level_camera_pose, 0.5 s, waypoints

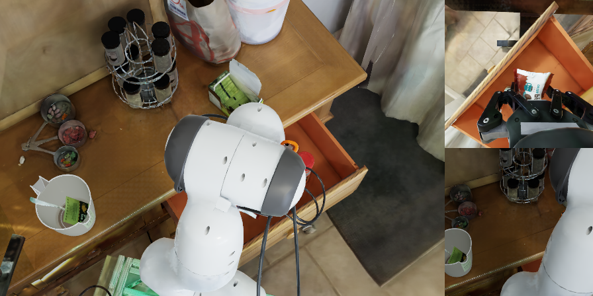R 67 1465 513, -1 100 -9, -97 1 24, 77. Camera 1384, 0 91 42, 100 0 0
R517866378499600491403501524077

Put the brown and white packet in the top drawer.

R516901380497599490403500526077
